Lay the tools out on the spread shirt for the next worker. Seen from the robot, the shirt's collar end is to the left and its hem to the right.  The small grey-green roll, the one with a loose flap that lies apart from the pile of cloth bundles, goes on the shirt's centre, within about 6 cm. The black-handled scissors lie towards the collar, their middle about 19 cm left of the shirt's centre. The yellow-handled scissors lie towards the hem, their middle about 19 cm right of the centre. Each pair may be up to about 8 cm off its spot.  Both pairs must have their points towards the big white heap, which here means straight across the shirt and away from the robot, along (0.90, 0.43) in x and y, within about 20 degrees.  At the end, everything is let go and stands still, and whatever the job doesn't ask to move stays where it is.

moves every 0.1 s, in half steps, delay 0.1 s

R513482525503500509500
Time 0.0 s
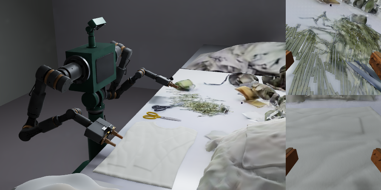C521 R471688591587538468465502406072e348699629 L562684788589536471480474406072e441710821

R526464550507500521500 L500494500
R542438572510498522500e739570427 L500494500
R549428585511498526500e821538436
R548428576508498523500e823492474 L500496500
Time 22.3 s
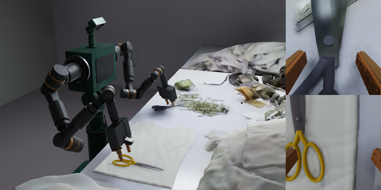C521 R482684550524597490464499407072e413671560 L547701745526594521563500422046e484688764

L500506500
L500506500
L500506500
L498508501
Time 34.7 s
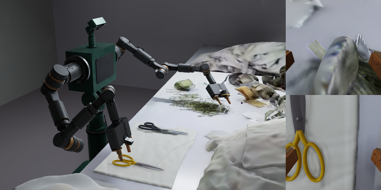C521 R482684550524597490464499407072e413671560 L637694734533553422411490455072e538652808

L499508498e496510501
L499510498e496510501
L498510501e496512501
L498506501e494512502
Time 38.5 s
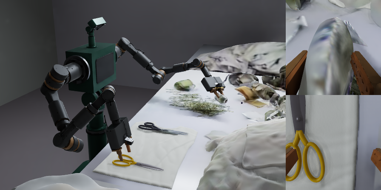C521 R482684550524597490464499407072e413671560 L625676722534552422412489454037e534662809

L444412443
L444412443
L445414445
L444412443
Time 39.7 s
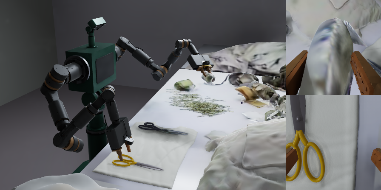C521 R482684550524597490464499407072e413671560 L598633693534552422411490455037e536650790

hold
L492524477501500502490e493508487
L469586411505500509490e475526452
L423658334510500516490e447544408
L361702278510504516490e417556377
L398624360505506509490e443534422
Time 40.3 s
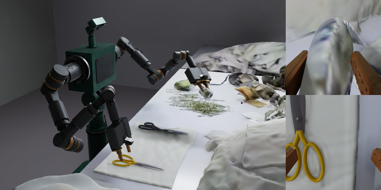C521 R482684550524597490464499407072e413671560 L588657670531558425413486453037e529655779

L364614361506508504490e432526420
L285634291501514497490e389528382
L330586358502516499490e418518418
L329544382496516495490e421506432
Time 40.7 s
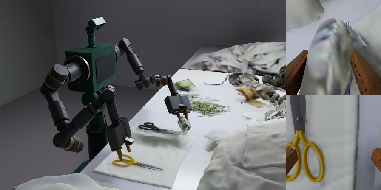C521 R482684550524597490464499407072e413671560 L554683634524561424410485459036e510662758

L278534351488520489490e394498416
L268510363488526491490e396490422
L359494424492516496490e437486454
L446494472496506499490e475494483
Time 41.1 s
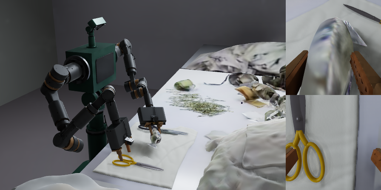C521 R482684550524597490464499407072e413671560 L515687608518553417404490473036e493661744

L490500497
hold
hold
hold
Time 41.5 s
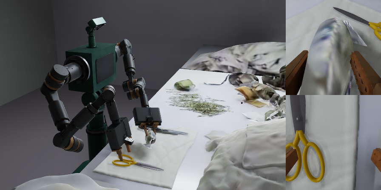C521 R482684550524597490464499407072e413671560 L511687606517553417404490474036e491661743

L500512500
L500524500
L500528500e471516495
L500528500e462520494
L493528498
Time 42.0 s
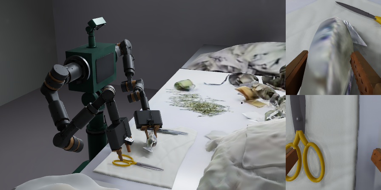C521 R482684550524597490464499407072e413671560 L512692606517553417404491474036e488663743

L496524499
L500522500
L500516500e475508496
L500512500e473508495
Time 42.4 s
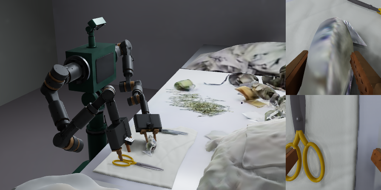C521 R482684550524597490464499407072e413671560 L512696606517553417404490474036e485665742

L496508499
L498506501
L500504500500500500533
L500502500500500500533
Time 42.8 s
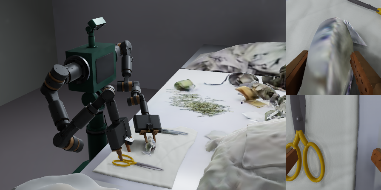C521 R482684550524597490464499407072e413671560 L511697606517552416404489474038e482666742

L500500500500500500528
L500500500500500500517
L500500500500500500506
hold
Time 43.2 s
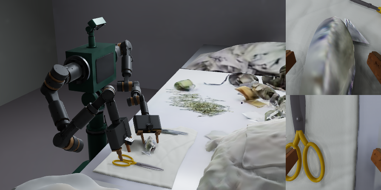C521 R482684550524597490464499407072e413671560 L511698606516552416404489474068e482666742

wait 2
L505456502
L510410503
L505406539
L500422578
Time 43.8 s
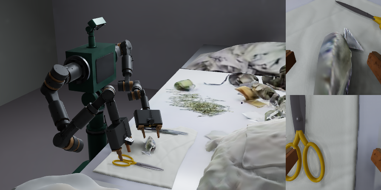C521 R482684550524597490464499407072e413671560 L512686608517553417404489474068e483666743

L499436594e487562541
L498436592e478548529
L498446579
L500452568
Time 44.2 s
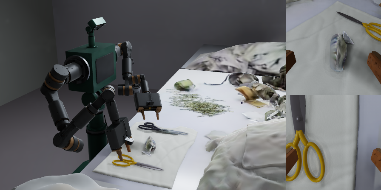C521 R482684550524597490464499407072e413671560 L512670629517553417404489474068e482676749

L500474536
L501494508e489502498
Le487500494
hold
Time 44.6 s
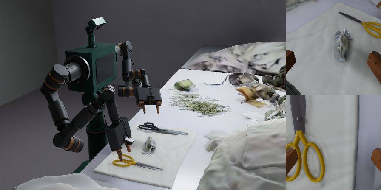C521 R482684550524597490464499407072e413671560 L512668634517553417404490474068e482678751

hold
hold
hold
hold
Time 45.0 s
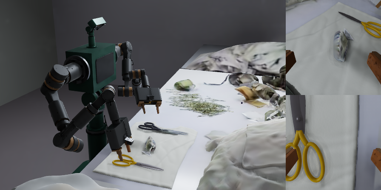C521 R482684550524597490464499407072e413671560 L512668634517553417404490474068e481678751

hold
hold
hold
hold
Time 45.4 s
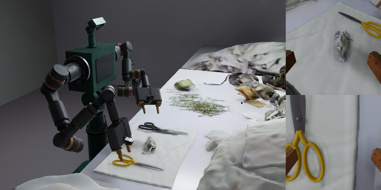C521 R482684550524597490464499407072e413671560 L512668634517553417404490474068e481678751

hold
hold
hold
hold
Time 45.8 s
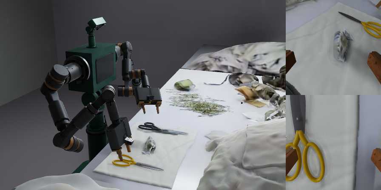C521 R482684550524597490464499407072e413671560 L512668634517553417404490474068e481678751

done
